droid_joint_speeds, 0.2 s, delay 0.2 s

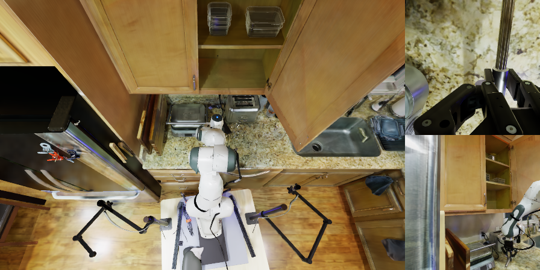R joints -8 16 -5 -132 3 149 -124, 513 -128 92, 0 0 -100, -96 -29 0, 18. Camera -121 54 1436, 46 -6 -89, -14 -99 0

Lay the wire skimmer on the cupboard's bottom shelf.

[-0.09, -0.60, 0.02, -0.24, 0.19, -0.11, -0.25, 0.99]
